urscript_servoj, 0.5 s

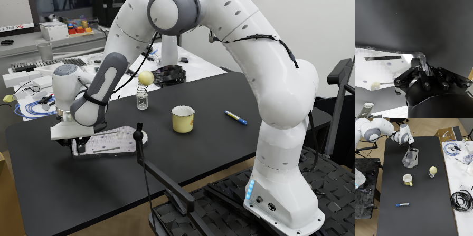R joints 32 46 7 -100 -25 155 73, 551 429 21, 19 4 -98, 25 96 8, 17. Camera -427 556 683, 75 -43 -50, -50 -87 0
servoj([0.5577, 0.7945, 0.1161, -1.7494, -0.4417, 2.7021, 1.2780])
rq_move(205)

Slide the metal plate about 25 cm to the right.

servoj([0.4591, 0.6653, 0.1153, -1.9396, -0.4647, 2.8060, 1.1894])
rq_move(255)
